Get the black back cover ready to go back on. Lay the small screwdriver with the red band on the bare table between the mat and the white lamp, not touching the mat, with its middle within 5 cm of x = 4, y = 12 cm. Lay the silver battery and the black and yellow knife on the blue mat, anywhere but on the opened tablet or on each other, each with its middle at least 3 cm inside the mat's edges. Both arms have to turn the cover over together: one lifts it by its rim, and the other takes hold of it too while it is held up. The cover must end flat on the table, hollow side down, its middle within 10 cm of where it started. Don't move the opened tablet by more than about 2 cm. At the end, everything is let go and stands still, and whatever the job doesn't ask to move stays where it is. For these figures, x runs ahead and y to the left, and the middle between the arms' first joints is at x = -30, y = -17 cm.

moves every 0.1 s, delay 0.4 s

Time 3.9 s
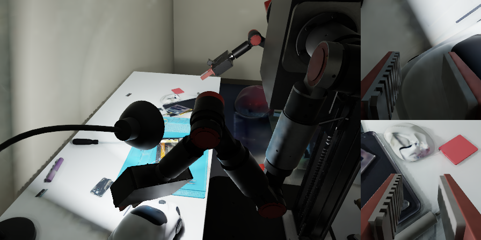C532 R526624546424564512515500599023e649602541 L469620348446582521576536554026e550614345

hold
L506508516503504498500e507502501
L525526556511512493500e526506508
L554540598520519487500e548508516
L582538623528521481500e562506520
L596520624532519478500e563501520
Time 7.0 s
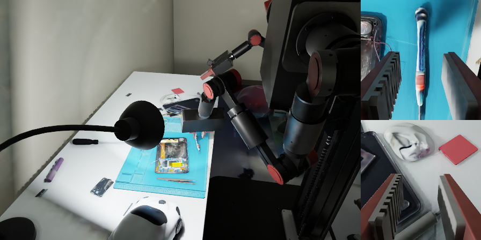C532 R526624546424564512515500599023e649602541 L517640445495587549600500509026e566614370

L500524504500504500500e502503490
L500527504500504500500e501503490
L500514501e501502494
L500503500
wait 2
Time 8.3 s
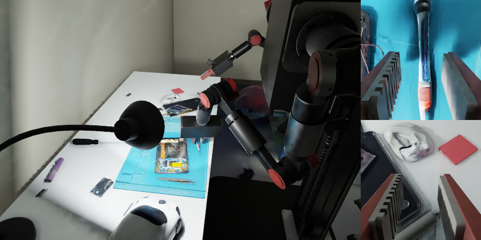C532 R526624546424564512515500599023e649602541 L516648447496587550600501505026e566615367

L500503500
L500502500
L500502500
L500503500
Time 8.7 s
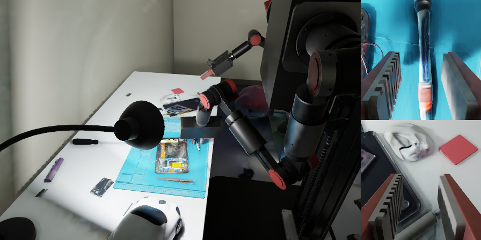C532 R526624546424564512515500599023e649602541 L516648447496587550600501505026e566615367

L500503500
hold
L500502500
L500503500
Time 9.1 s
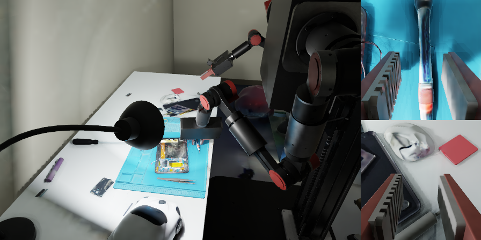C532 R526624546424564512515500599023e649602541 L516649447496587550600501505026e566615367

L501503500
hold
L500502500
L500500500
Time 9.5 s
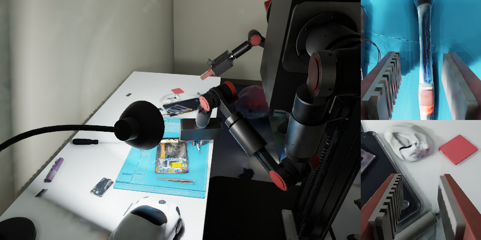C532 R526624546424564512515500599023e649602541 L516650447496587550600501505026e567615366

L500500500
hold
L500500499
L500499499
hold
L500500499500500500475
L501500500500500500475
L500500500500500500484
L500500500500500500492
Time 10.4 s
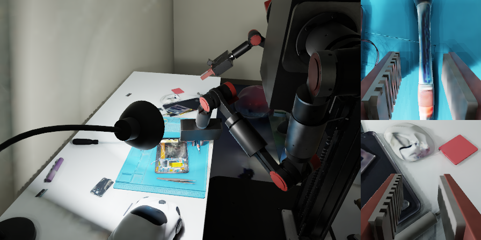C532 R526624546424564512515500599023e649602541 L516650447497586550600501505021e567615366

L500500500500500500492
L500500500500500500493
L500490500
L500480500
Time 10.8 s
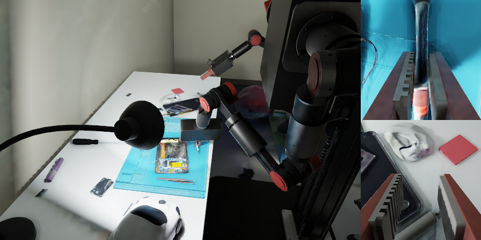C532 R526624546424564512515500599023e649602541 L516650447497586550600501505009e567615367

L500465500
L500452500
L499470501
L499493501
hold
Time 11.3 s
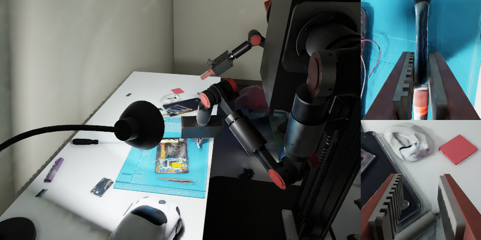C532 R526624546424564512515500599023e649602541 L517640446497587549600500505009e565614370

hold
hold
L497500498500497500493e502500500
L487501491501488499493e509501499
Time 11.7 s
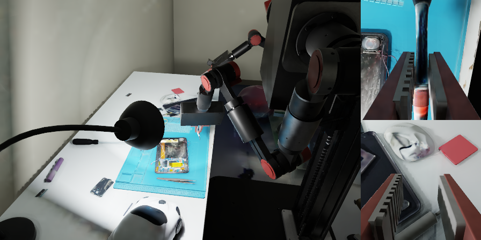C532 R526624546424564512515500599023e649602541 L516634447496587550600501506009e563613373

L476503479502477498493e517502497
L468505464502469498493e523503496
L465508449501462498493e528502495
L466510435500458497493e531501495
L471511422499457498493e532499496
L479510415498458499493e533498495
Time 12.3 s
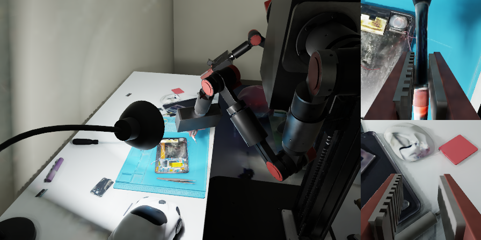C532 R526624546424564512515500599023e649602541 L506635438483586549593498536009e569613372

L488509415497461500493e530497495
L496506423497467501493e527496496
L502504439497475501493e520496497
L503502463497486500493e512498498
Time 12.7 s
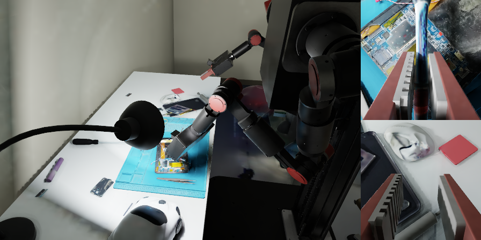C532 R526624546424564512515500599023e649602541 L492640400456586525545497589009e583613370

L502501487499496500493e504499500
L501500497
hold
hold
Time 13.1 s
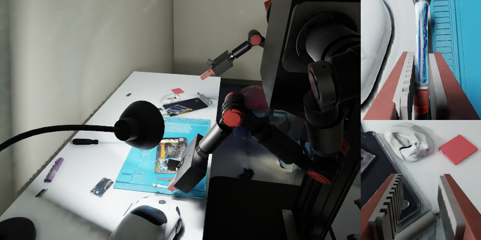C532 R526624546424564512515500599023e649602541 L492641378451587507516501599009e590612369

hold
L499509501e504500497
L499526500e512500489
L501529500e514499487
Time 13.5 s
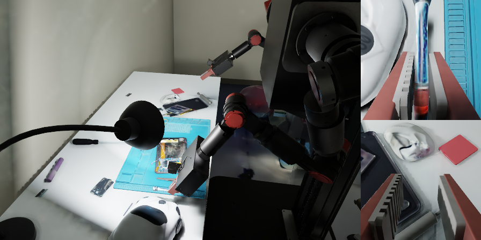C532 R526624546424564512515500599023e649602541 L492641378450586507515501599009e592612368

L502514499e507500494
L501503499
hold
hold
hold
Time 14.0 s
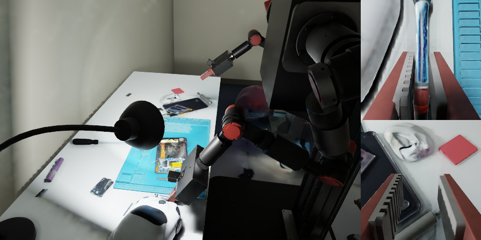C532 R526624546424564512515500599023e649602541 L492650378450586507515500599009e595611365

L500501500
L500502500
L500502501
L500502500
L500502500
L500502500
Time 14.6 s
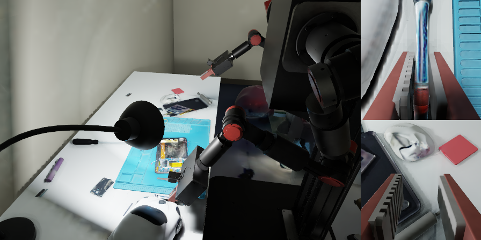C532 R526624546424564512515500599023e649602541 L492650378450586508515500599009e595611365

L500503500
L501502500
L501502500
L500503500499499500492
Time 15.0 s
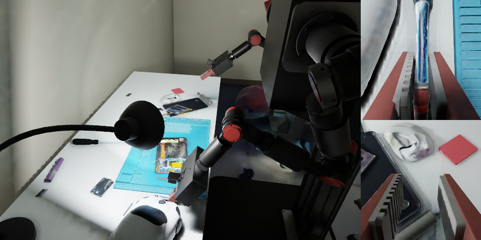C532 R526624546424564512515500599023e649602541 L492651378450586508515500599009e596611365

L500502500
L500500500
hold
L500499500
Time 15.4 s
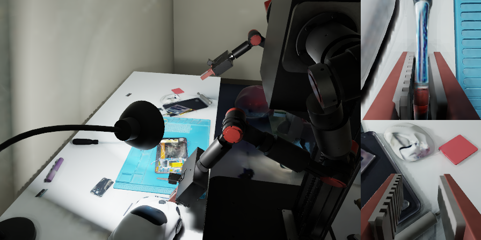C532 R526624546424564512515500599023e649602541 L492651378450586507515501599009e596611365

L501499500
hold
L501500500500500500514
L500500500500500500510
L500500500500500500505
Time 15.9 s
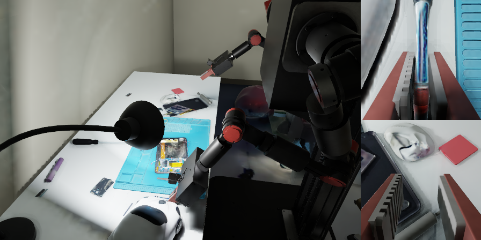C532 R526624546424564512515500599023e649602541 L492651378450586507514501599009e596611365

hold
L500490500
L500480500
L500464500500500500514
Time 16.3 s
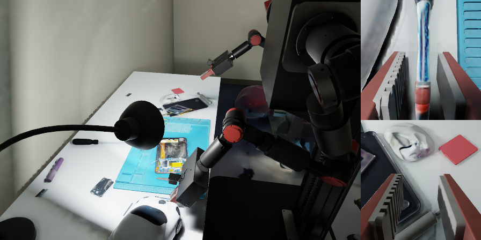C532 R526624546424564512515500599023e649602541 L492651378450586506514501599019e596611365

L500452500500500500514
L498469501501500501506
L498492501
hold
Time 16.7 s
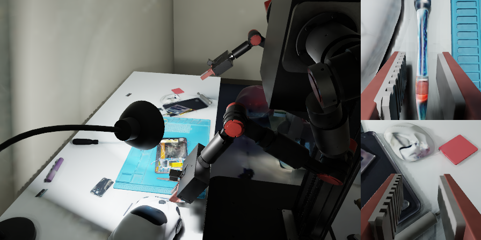C532 R526624546424564512515500599023e649602541 L493643378451587506515502599026e594611368

hold
R499502497501499500500e499501499
R496507489504495498500e493505497
R492514478508489495500e484512496
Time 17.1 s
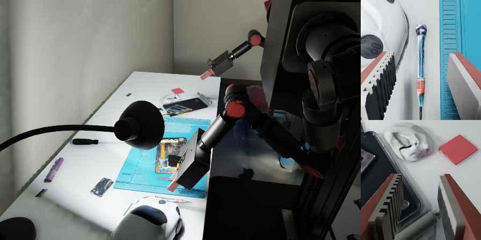C532 R526624546424564512515500599023e648603541 L492635378450586507515501599033e588611373

R488518468512484494500e476516494
R486520461516479493500e471518493
R484520454519475493500e465519493
R482517452522473493500e459519493
R483513453525471494500e456517493
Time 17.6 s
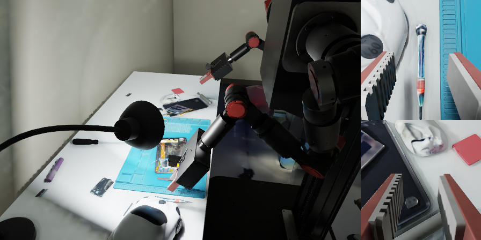C532 R523629537426567508499487599023e642606539 L492635378450586507515501599033e588611373

R483507457528471496500e456514494
R483503462529472497500e455511494
R485500468529474498500e458508496
R486496476527478499500e462505497
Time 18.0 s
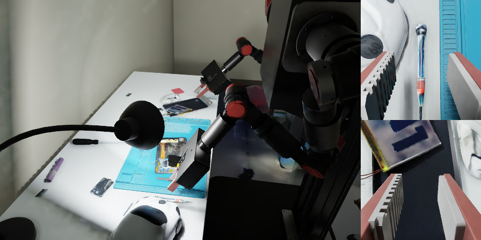C532 R516638515432574503453454575023e624614536 L492635378450586507515501599033e588611373

R487493482523482500500e468502498
R490494489517487501500e477501499
R494496494510492501500e488500500
R498499498504497500500e495500500
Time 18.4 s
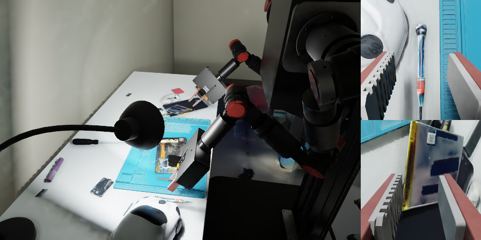C532 R510638503433573508432434532023e610617534 L492635378450586507515501599033e588611373

hold
hold
hold
hold
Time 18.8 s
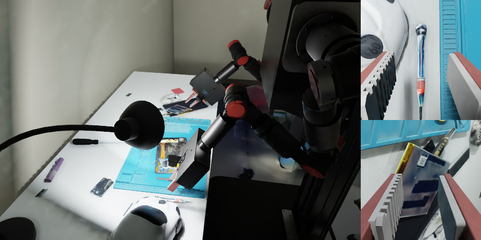C532 R507636500431571512430430512023e602618534 L492635378450586507515501599033e588611373

R498504500499503500500e499500496
R493514501499509499500e497501488
R488524501500514499500e495501479
R487526499500515500500e495500475
R491523497501512500500e496499477
R494514497501508501500e497499485
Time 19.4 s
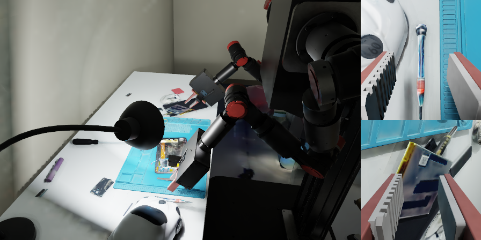C532 R506641501433572518431431519023e601618529 L492635378450586507515501599033e588611373

R498505499500503501500e499500495
hold
hold
hold
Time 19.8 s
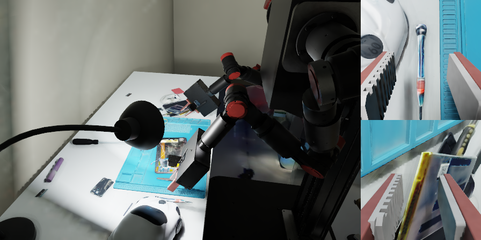C532 R502649501436571529435430529023e599618523 L492635378450586507515501599033e588611373

hold
R500501500500500500492
R500503499500500500492
R500503500
R500503500
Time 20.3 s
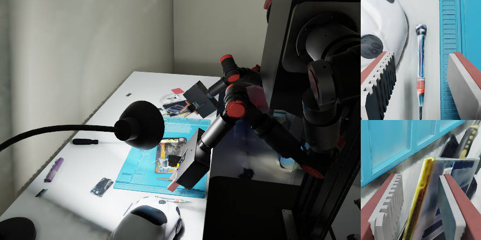C532 R502649500436571529435430529023e599618522 L492635378450586507515501599033e588611373

R500503500
R500502500
R500503500
R500503500
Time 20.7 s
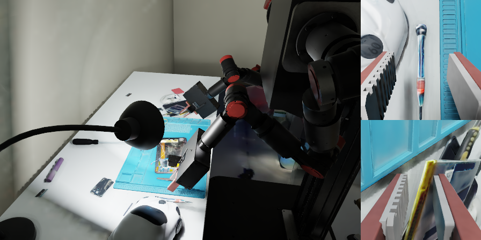C532 R502650500436571529435430529016e599618522 L492635378450586507515501599033e588611373

R500503500
R500503500
R500503500
R500500500
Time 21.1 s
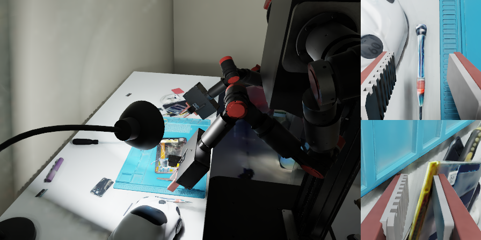C532 R502651500436571529435429529016e599618522 L492635378450586507515501599033e588611373

R500500500
R500500500
R501499500
hold
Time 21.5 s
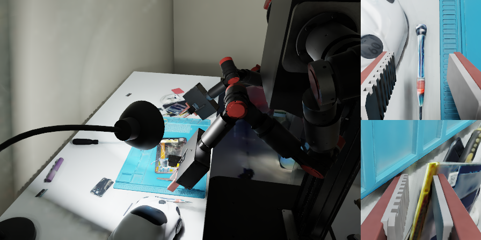C532 R502651500435571529436429529015e599618523 L492635378450586507515501599033e588611373

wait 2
R500499500
R499498501
R495499502
R492499503
R491499504
R491499504
R494501502
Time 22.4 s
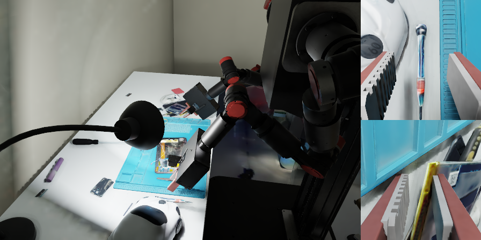C532 R501651501436571529435430529015e598618523 L492635378450586507515501599033e588611373

R497502501
R499501500500500500485
R500500500500500500485
R500500500500500500490
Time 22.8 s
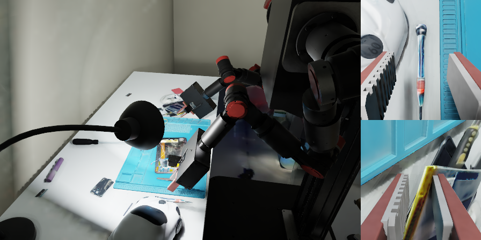C532 R498651502436571529435429529015e597618523 L492635378450586507515501599033e588611373

R500500500500500500490
R501500500500500500491
hold
R498493501
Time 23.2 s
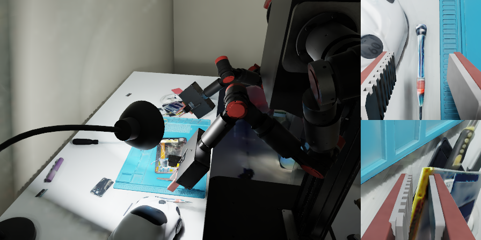C532 R497650502435570529436429529010e596618523 L492635378450586507515501599033e588611373

R496486502
R495485503
R494484502500500500494
R493484503500500500495
R491485504500500501495
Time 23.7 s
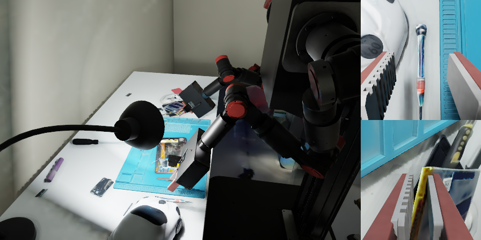C532 R497648503436571529435429529007e595618523 L492635378450586507515501599033e588611373

R490486504500500501495
R490486504
R494469502
R498452500
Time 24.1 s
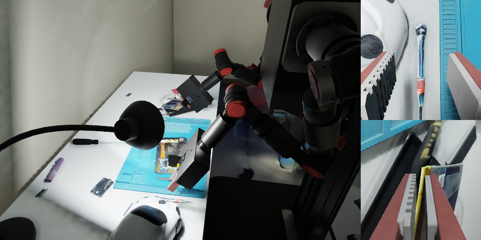C532 R494642504436571529435430529005e590617522 L492635378450586507515501599033e588611373

R499469500
R500493500
hold
hold
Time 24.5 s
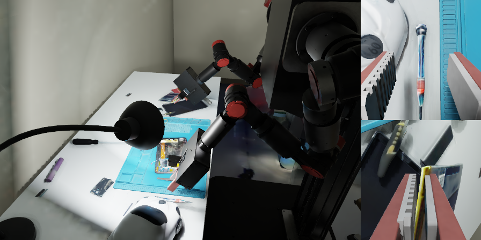C532 R492629505436571529435430528005e585616521 L492635378450586507515501599033e588611373

hold
R498500498500498501495e501500503
R497504492501492501495e505502510
R497509484501484502495e510504520
R499513476501478503495e515505529
R506517469501474503495e519504535
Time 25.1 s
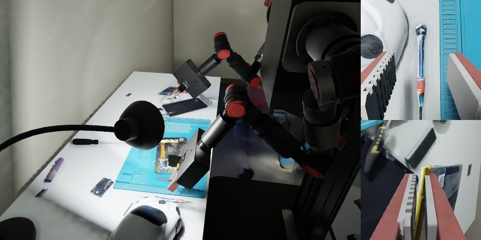C532 R491627505435570528436429528005e583615521 L492635378450586507515501599033e588611373

R515519464499473503495e523502539
R525520462497473502495e525500540
R533518462496474501495e525497539
R538516466494476500495e523495537
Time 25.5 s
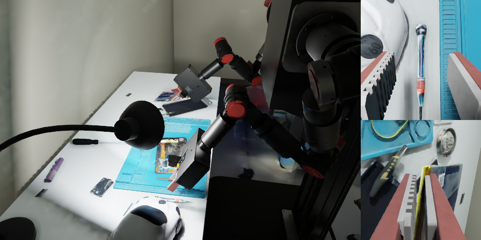C532 R492633492426567503433426503005e590616533 L492635378450586507515501599033e588611373

R537511472494481499496e521494531
R530507480495487499496e515494522
R518504489497492499496e510496514
R507502497499497499496e504498505
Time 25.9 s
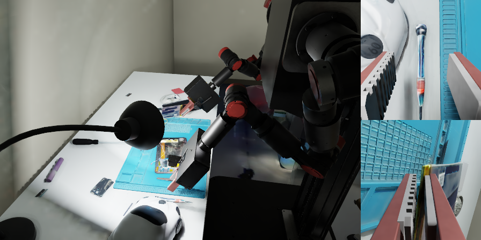C532 R504640477429565473436424485005e598616546 L492635378450586507515501599033e588611373

hold
hold
hold
hold
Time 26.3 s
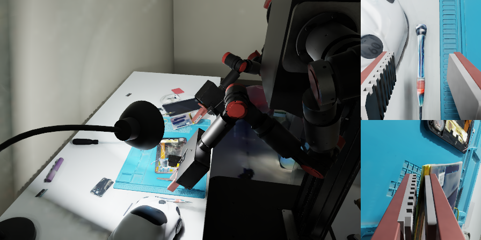C532 R513642472434565461438425480005e603614554 L492635378450586507515501599033e588611373

R500505499500500501496
R500511499501499502496
R499513499502499502496
R499513499502499502496
R500513499502499501496
R499513499502499501496
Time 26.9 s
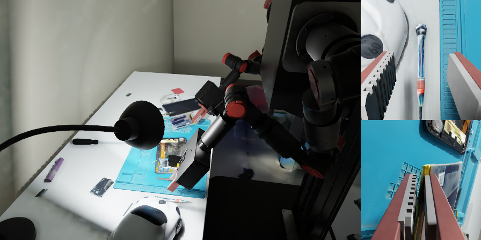C532 R512644471433564461439423479005e604614554 L492635378450586507515501599033e588611373

R498504500502500501522
R497496500502500501522
R497495499503499502514
R498497498504498503500
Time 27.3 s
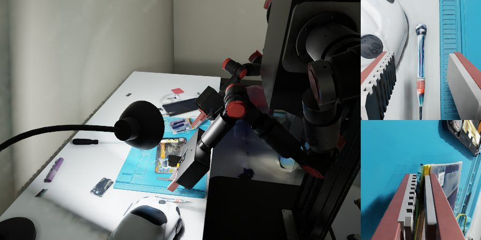C532 R512649471432563462442422476005e605614554 L492635378450586507515501599033e588611373

R502498500503499502500
R506500503
R508500504
R509500505
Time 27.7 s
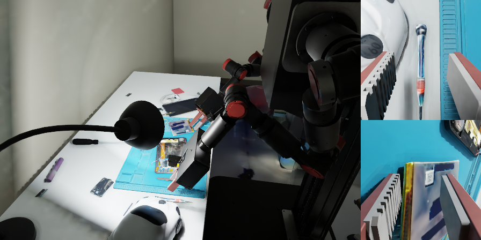C532 R511648471431563464444422471026e605614553 L492635378450586507515501599033e588611373

R508500505
R507499504
R505490503
R503482502
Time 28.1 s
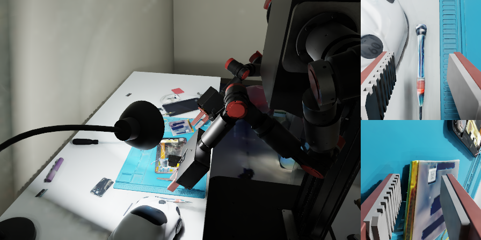C532 R514648472431563464444422471026e607614554 L492635378450586507515501599033e588611373

R502471501
R501463500
R500477500
R499495500
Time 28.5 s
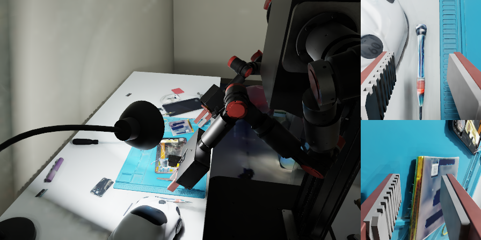C532 R517644473431563465444423471026e608614555 L492635378450586507515501599033e588611373

hold
hold
hold
R493502506499503499500e497500499
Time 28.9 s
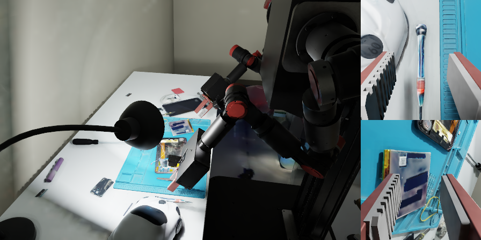C532 R517634473431563465444422471026e604614554 L492635378450586507515501599033e588611373

R476505519497512495500e488502493
R456507536494523491500e477504484
R445507548490531487500e467503478
R445507554486537483500e460501473
R454508551482540481500e457498470
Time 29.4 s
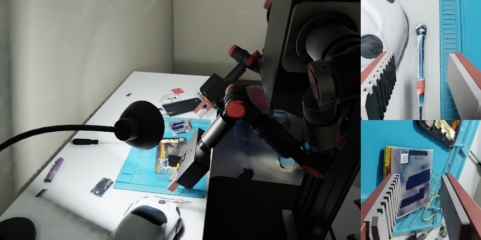C532 R512636477431565469439424477026e601614551 L492635378450586507515501599033e588611373

R466507540478541479500e456494469
R480507525476538477500e457490468
R492504509477532477500e461488471
R499501495479525479500e467487475
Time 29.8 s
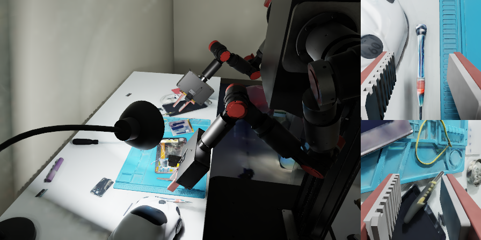C532 R489640502441580493424447539026e584614540 L492635378450586507515501599033e588611373

R503499489484518484500e476489481
R503499491491510490500e487493489
R500499497497503497500e494497496
hold
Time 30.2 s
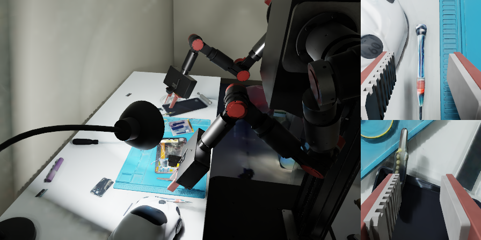C532 R486642505463592487440487579026e571611530 L492635378450586507515501599033e588611373

hold
hold
hold
R500502499501500497500
